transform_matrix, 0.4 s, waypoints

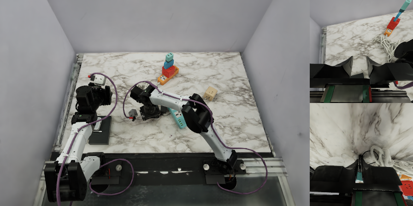R 285 28 14, 0 0 -100, 94 33 0, 12. L 339 276 183, 91 -22 -34, -24 -97 0, 45. Camera -168 41 960, 49 -1 -87, -1 -100 0
right matrix: -0.328 0.945 -0.004 0.285 0.945 0.328 -0.004 0.028 -0.003 -0.005 -1.000 0.014; gripper: 0.012
left matrix: 0.333 -0.236 0.913 0.339 -0.083 -0.972 -0.221 0.276 0.939 -0.002 -0.344 0.183; gripper: 0.045

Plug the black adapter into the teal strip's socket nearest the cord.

right matrix: -0.334 0.943 -0.007 0.285 0.943 0.334 -0.002 0.028 0.000 -0.007 -1.000 0.014; gripper: 0.000
left matrix: 0.338 -0.238 0.910 0.339 -0.084 -0.971 -0.223 0.276 0.937 -0.001 -0.349 0.183
